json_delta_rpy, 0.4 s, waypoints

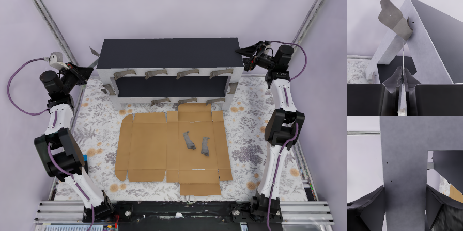R 614 -261 305, 59 81 1, 0 1 -100, 50. L 552 395 301, 95 -33 -1, -28 -82 50, 2. Camera -113 9 977, 52 2 -85, 0 -100 -2

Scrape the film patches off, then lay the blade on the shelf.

{"right": {"position": {"x": -0.9, "y": 0.7, "z": -3.9}, "rotation": {"roll": -0.2, "pitch": 0.4, "yaw": 0.7}, "grip": 0.10}, "left": {"position": {"x": -3.4, "y": -2.3, "z": 7.3}, "rotation": {"roll": 0.0, "pitch": -0.6, "yaw": -0.7}, "grip": 0.00}}
